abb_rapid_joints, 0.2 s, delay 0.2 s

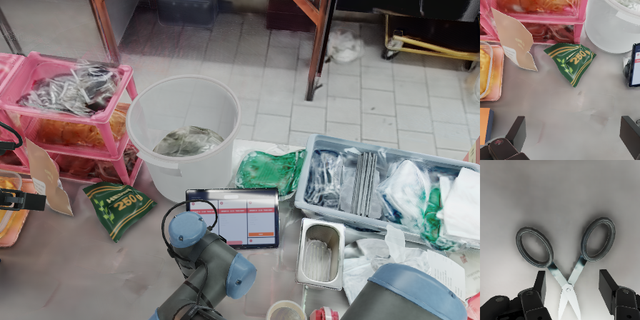R joints -33 -110 -113 -56 92 18, 368 36 25, -11 -11 -99, 62 -79 2, 52. L joints -45 -54 -111 -85 71 39, 372 368 413, 46 -1 -89, 3 -100 2, 88. Camera 16 -93 1121, 58 8 -81, 14 -99 0
T_ROB_R: MoveAbsJ [-32.9,-109.9,-113.3,-55.6,92.3,18.1], vmax, fine, tool0;
T_ROB_R: g_MoveTo 52.5;
T_ROB_L: MoveAbsJ [-44.7,-54.1,-110.8,-85.5,70.7,39.3], vmax, fine, tool0;
T_ROB_L: g_MoveTo 87.6;

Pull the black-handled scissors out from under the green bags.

T_ROB_R: MoveAbsJ [-33.2,-111.2,-110.8,-60.1,93.8,15.9], vmax, fine, tool0;
T_ROB_R: g_MoveTo 51.7;
